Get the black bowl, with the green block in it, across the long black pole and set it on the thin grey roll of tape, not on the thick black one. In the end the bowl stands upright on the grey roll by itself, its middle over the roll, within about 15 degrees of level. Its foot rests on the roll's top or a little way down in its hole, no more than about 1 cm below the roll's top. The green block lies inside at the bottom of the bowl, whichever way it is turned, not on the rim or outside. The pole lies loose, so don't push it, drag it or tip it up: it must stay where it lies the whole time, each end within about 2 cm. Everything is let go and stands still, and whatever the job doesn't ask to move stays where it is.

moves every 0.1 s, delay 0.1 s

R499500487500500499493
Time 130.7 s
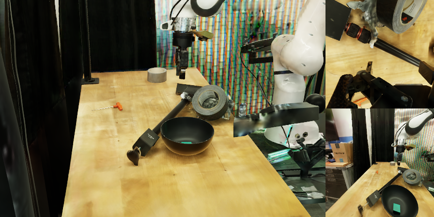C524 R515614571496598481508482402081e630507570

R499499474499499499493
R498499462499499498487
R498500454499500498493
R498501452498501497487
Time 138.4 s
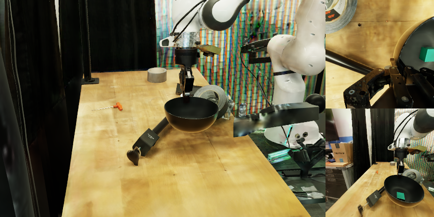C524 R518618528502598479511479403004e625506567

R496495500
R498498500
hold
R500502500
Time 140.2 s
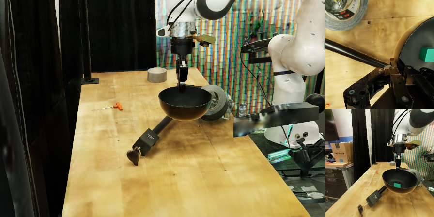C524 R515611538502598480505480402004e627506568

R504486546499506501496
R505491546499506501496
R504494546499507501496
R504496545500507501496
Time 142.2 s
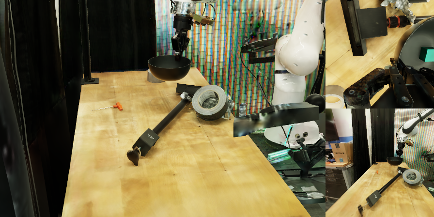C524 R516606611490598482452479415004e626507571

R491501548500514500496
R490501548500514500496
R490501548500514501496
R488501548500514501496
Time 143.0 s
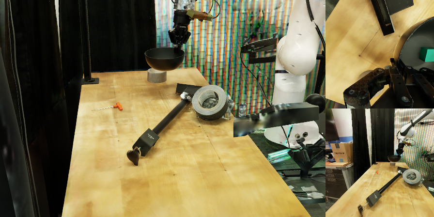C524 R516606640487598486431481430004e614507575

R488501547499512501496
R488502547499511501496
R488503546499510501496
R489505546499509501496
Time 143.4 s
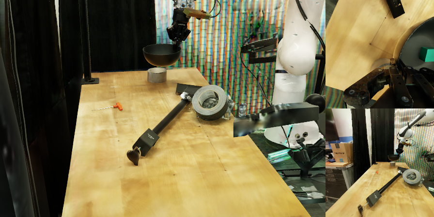C524 R515606655485598488423481439004e606508578

R490508545498507501496
R490510545498506501496
R490516543498505501496
R490520540499504501496
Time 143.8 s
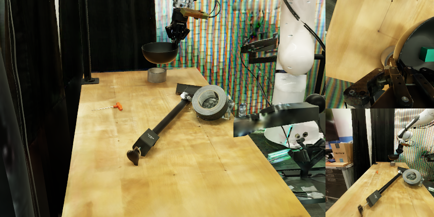C524 R514608669484598490417481447004e597511582

R490517529499502501496
R490519520
R490518513
R491518509499499503496
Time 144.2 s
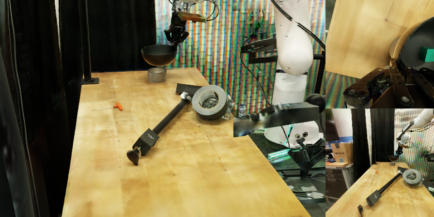C524 R514615678485598490415482451004e588515587

R492516508499499503496
R492512507500499503496
R491510506500499504496
R491509504500499504496
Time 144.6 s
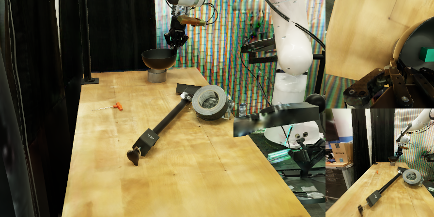C524 R514619679486598489415482451004e585517588

R491509503500499504496
R491509503501499504496
R491508503501499504496
R491508502501499504496
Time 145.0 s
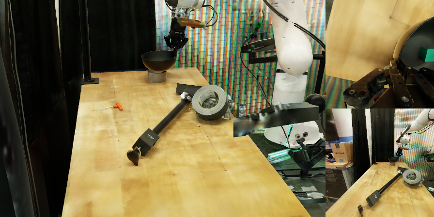C524 R514621680486598489415482451004e584518589

R491506501501499504496
R491504500500499504496
R492503500500499504496
R492502500500499504496
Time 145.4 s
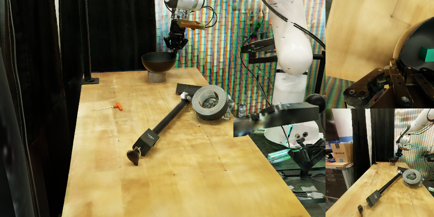C524 R514623680486598489415483451004e583518589

R492501500500499504496
R492501500500499504496
R493501500501499504496
R496501500
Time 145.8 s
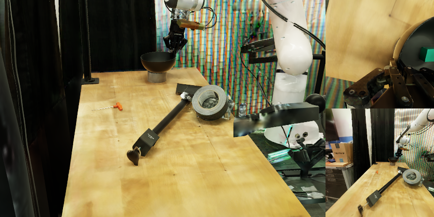C524 R512623680484598489415480451004e583518589

R498501500
R500501498
R501501498
R502501498
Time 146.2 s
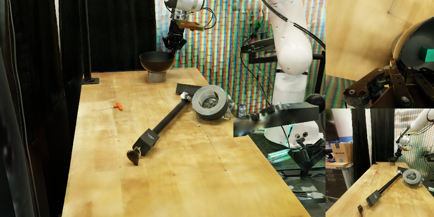C524 R511623680482598490416480450004e583518589

R501500498
R501499498
R501499498
R501499498
R501499498
R501499498
R501499498
R501499498
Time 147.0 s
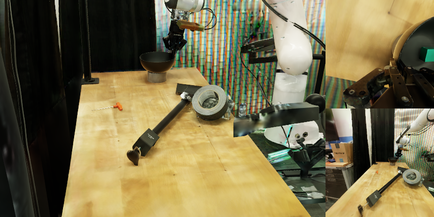C524 R512624680482598490416480450004e583518589

hold
hold
hold
hold
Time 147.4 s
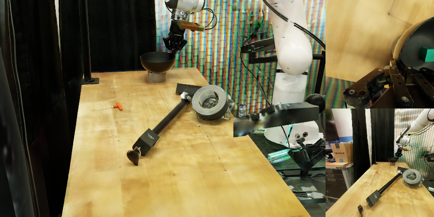C524 R512624680482598490416479450004e583518589

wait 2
R499499501500500499525
R500499501500500499525
R500499501500500499524
R500500501500500499514
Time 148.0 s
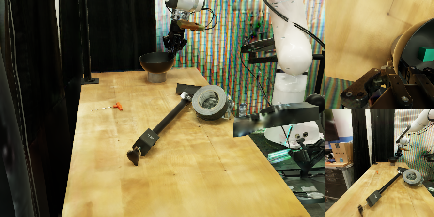C524 R512623679482598490416479450019e583518589

R501501501500500499505
R501502501
R501502501
R501502501
R501502501
R501502501
R501502501
R501502501
R502492502500500499512
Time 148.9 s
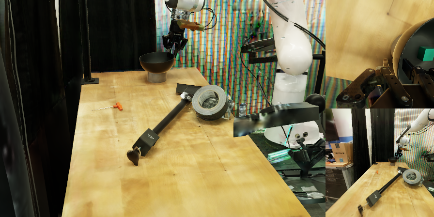C524 R512623679482598490416479450028e584518589

R504482503499500499512
R506465505499501499515
R509450505499501500505
R510444504
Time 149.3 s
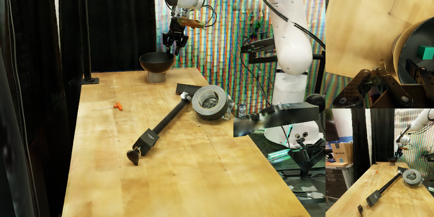C524 R513619681483598490416481449043e584517589

R510444502
R507461499
R504477498
R502491497
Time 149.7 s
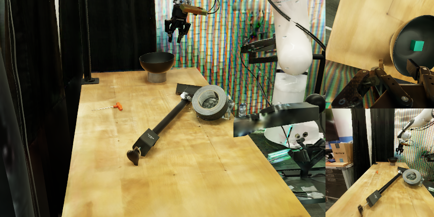C524 R515605683482598490417480449044e589515588

R501497497
R501498497
R501498498
R501497498
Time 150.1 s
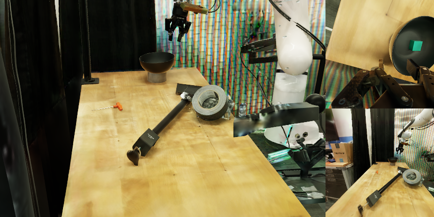C524 R515604682482598490416480449044e589515588

R500497499
R500497499
R500497499
R500498499
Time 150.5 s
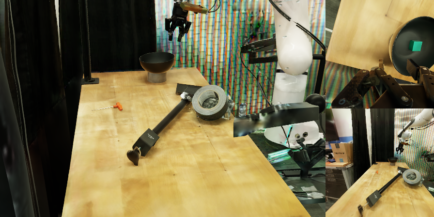C524 R515604682483598489416480450044e589515588

hold
hold
hold
hold
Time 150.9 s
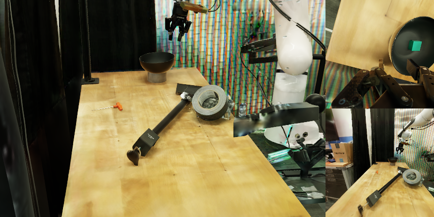C524 R515604682483598489416480450044e590515588

hold
hold
hold
hold
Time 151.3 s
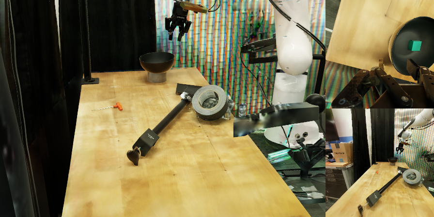C524 R515604682483598489416480450044e590515588

hold
hold
hold
hold
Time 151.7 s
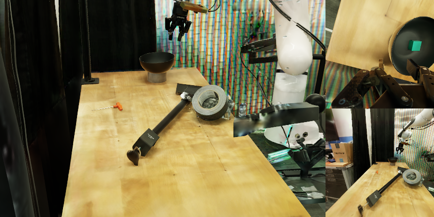C524 R515604682483598489416480450044e590515588

hold
hold
hold
hold
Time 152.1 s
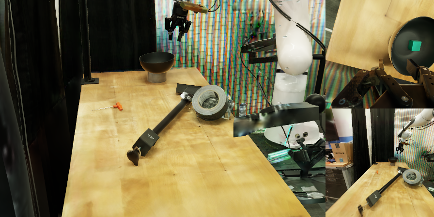C524 R515604682483598489416480450044e590515588

done
